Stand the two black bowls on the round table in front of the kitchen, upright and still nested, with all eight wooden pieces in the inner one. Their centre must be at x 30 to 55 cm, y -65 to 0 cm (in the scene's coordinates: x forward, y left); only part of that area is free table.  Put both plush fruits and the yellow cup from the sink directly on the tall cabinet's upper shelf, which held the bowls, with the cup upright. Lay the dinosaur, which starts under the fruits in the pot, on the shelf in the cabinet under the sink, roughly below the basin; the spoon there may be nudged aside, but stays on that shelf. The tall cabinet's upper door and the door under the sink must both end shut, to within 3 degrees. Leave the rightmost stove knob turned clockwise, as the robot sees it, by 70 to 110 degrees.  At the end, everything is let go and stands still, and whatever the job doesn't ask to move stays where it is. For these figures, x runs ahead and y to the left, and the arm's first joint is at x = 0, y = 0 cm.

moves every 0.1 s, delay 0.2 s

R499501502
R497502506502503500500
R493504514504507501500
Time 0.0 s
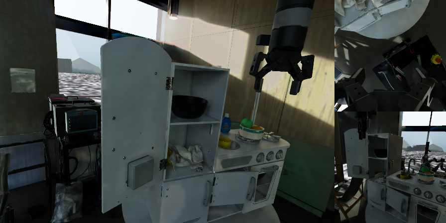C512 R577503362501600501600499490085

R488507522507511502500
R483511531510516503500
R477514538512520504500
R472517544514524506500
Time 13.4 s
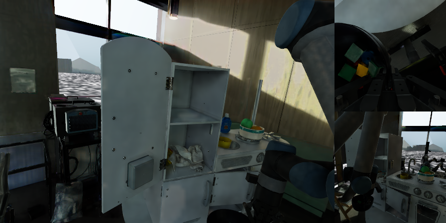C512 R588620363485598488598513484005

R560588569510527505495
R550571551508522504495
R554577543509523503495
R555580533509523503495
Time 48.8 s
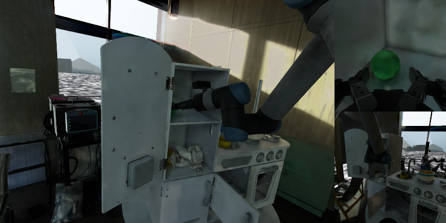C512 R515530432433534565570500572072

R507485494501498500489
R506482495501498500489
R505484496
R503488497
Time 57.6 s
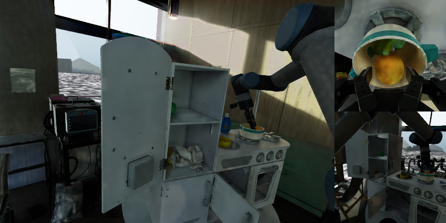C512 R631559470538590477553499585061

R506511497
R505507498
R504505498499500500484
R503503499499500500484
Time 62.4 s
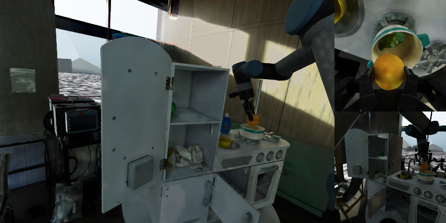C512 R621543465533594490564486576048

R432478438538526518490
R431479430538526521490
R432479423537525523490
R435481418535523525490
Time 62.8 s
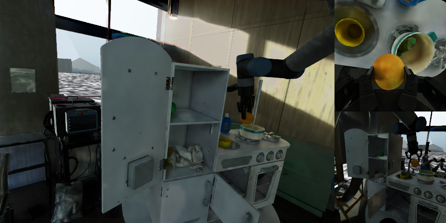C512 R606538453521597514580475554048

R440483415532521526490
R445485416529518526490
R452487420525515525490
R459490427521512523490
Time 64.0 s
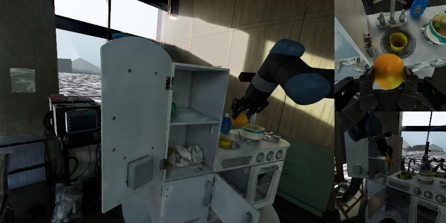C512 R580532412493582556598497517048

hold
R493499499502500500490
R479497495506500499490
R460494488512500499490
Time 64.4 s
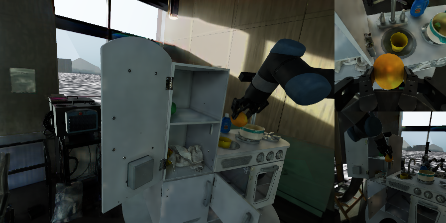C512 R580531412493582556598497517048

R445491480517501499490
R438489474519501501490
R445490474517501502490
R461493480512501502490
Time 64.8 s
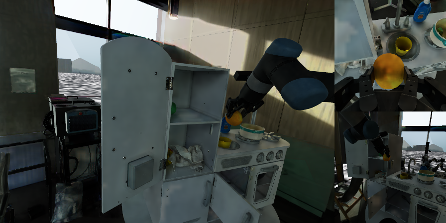C512 R570530409493576565598495517048

R476496486508501501490
R488499493504501500490
R495500497
R499501499
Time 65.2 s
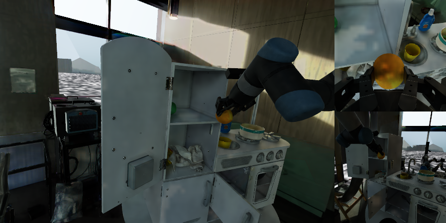C512 R560527404492569572599495515048

hold
R501502500
R501502501
hold
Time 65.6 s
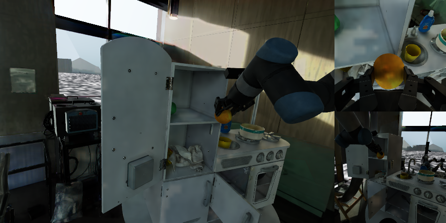C512 R560527404493568573599494515048

R497499505501499501490
R487495516505498502490
R474489532510497503490
R458485548515496505490
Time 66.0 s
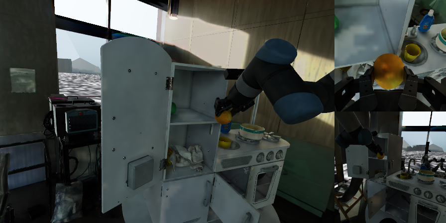C512 R560528404493568573599494515047

R445484558520496506490
R436487562522495507490
R434492558523495508490
R439496548521496508490
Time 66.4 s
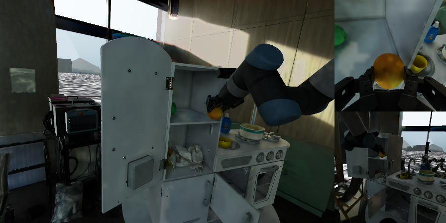C512 R550525415488558581598496517047

R452499536516497507490
R467500523511498505490
R480500513507498503490
R489499507504499502490
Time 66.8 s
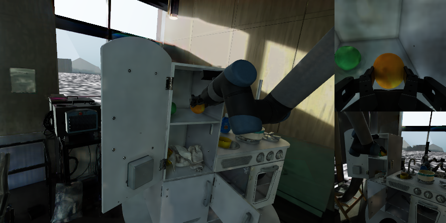C512 R536525426482544588598499520047

R494498504
R497498502
R498498501
R499498501
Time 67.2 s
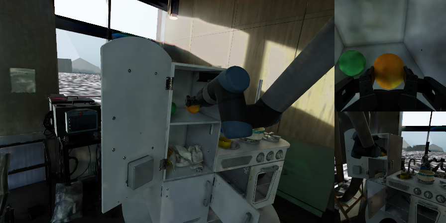C512 R534525428481541589598500521047

hold
hold
hold
hold
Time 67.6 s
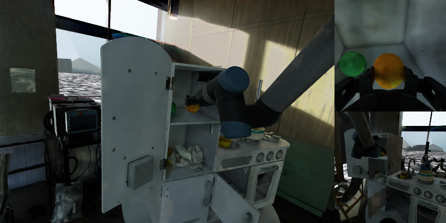C512 R533524428481540590598500521047

hold
R499502505500502499490
R498504511500504499490
R497506516500505500490
R496509519499506500490
R496510520499507500490
R496510518499506500490
R497512516500505500490
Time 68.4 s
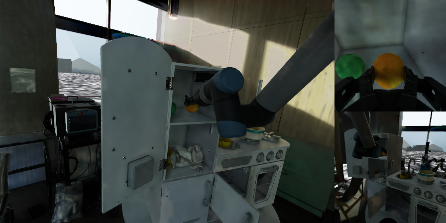C512 R533525432485540590599500517047

R498513513500504500490
R499511509500502500514
R499508505
R499505503500501500525
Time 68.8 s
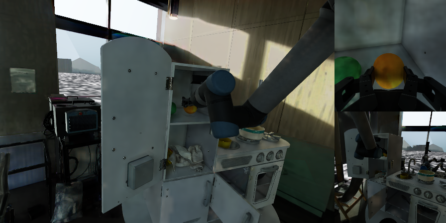C512 R532528436488540591599500513047

R500503501500501500525
R501501496500499500518
R502500491500498500511
R503499487500497500500
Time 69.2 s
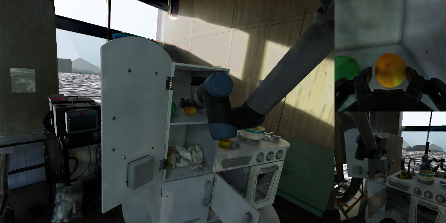C512 R532529436489540591599500513072

R504498485500496500500
R504497485500496500500
R504496485500496500500
R504496486500497500500
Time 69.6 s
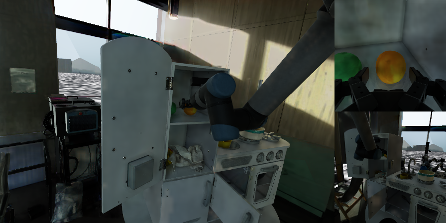C512 R532529433486541590599500515072

R504496487500497500500
R504496488
R504496489500497500500
R504496491
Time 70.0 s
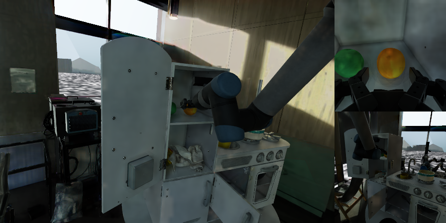C512 R532529430484541590598500518072

R504491492500498500513
R503486493500498500513
R503482493500498500513
R503485495500499500512
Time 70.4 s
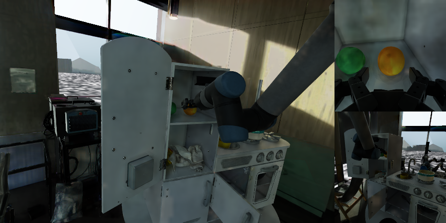C512 R533528428482541589598500520072

R502489496
R502493497
R502496498
R502498499
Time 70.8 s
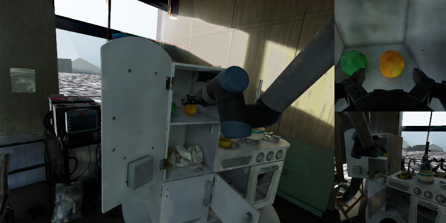C512 R533524427481541589598500521085

R502499499
R502499499
hold
hold
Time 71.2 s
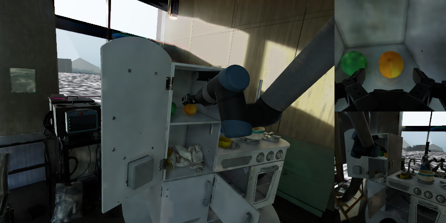C512 R533524427481541589598500521085

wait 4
R504503496500499501500
R517508485500496503500
R532512468501492505500
R543513451502488507500
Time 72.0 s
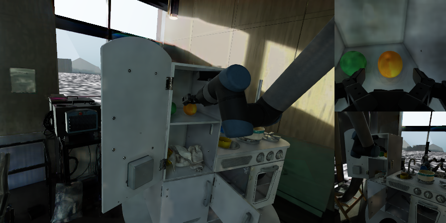C512 R534524426481541589598500521085

R546511440503486507500
R539507443503488506500
R527503457502491504500
R516501472502495503500
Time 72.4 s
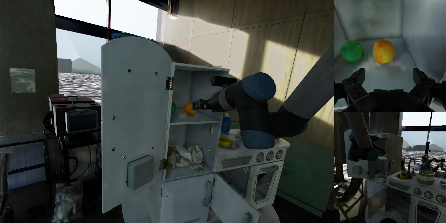C512 R545528416470539587595505531085

R508500485501497502500
R503499493
R501499497
hold
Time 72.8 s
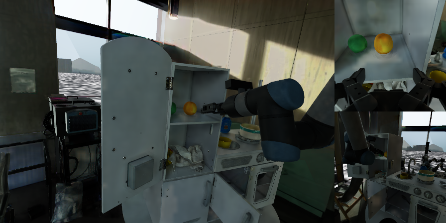C512 R548528409465537586594507535085

hold
R509504505500501499500
R533517516498505496500
R566534528496509493500
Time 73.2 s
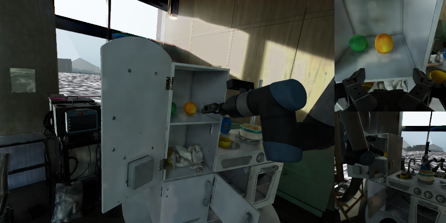C512 R549528409465537586593507535085

R598550535493513491500
R619559535492516490500
R598548526493513492500
R594544519493512493500
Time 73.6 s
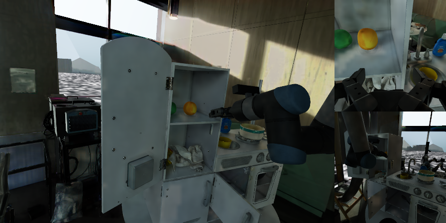C512 R565536416474541587596503528085

R574534511494509495500
R552525507495506497500
R533517503497504498500
R517510502498502499500
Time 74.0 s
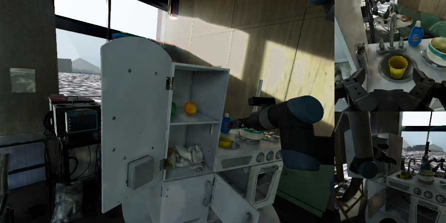C512 R586545420484546587598498518085

R508506501
R504504501
R502504500
R501503500
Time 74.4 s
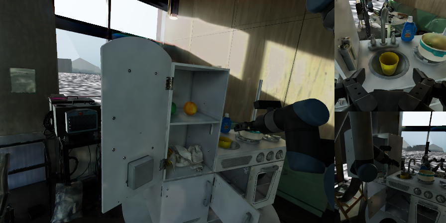C512 R591547420486547587599498517085

R500503500
hold
hold
hold
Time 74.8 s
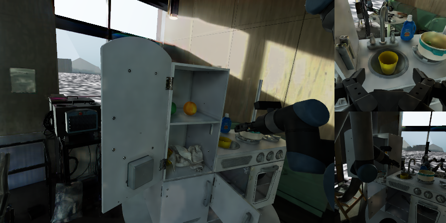C512 R591548420486548587599498517085

hold
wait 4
R498508518500496501500
R494531555500488501500
R493556586500479502500
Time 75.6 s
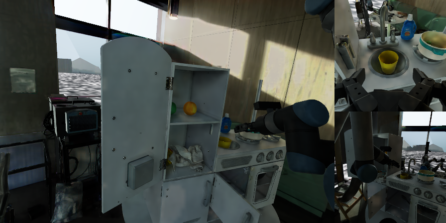C512 R591548421486548587599498517085

R495565592501477502500
R497555573501481502500
R500539547501487502500
R501523525500493501500
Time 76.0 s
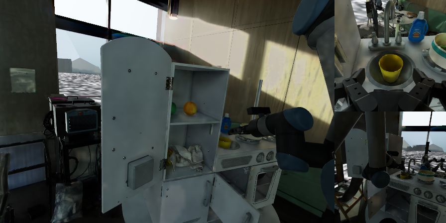C512 R589559439472547584595499532085

R502512512500497501500
R502507505
R501504502
R501502501
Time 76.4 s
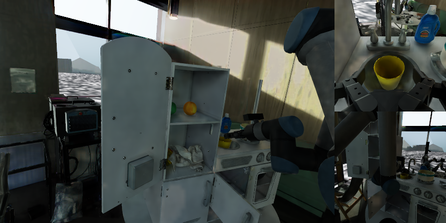C512 R589564445467547582593500537085

hold
hold
hold
hold
